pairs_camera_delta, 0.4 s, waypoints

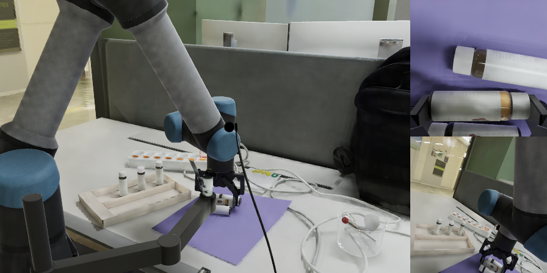R 41 189 1120, 0 95 33, 99 6 -16, 75. Camera 566, 0 -94 -33

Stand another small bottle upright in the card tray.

position x=+0 y=-27 z=-8 rotation rx=+0.3 ry=+0.0 rz=-0.1 grip=-40
